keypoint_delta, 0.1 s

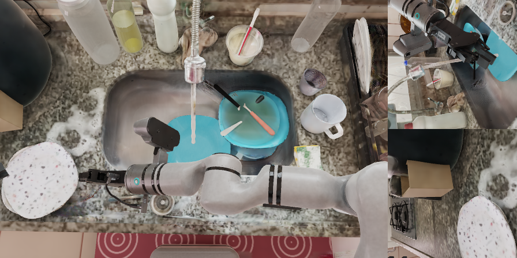R -229 620 78, -85 52 7, 52 85 -6, 16. L -381 552 81, 73 37 58, -29 93 -23, 19. Camera 909, 0 96 29, 100 0 0

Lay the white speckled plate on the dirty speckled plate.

R504495503497498498503505499 L500500500501496501499504499
